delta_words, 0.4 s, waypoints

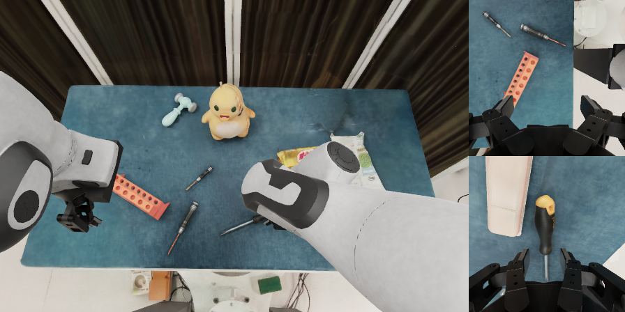R 86 768 161, -33 94 -10, 36 2 -93, 40. L -254 539 141, 0 100 -5, -5 -5 -100, 85. Camera 831, 0 92 39, 100 0 0

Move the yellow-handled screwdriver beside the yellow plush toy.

R left 7 down 37 near 2 tipnear 1 open 1
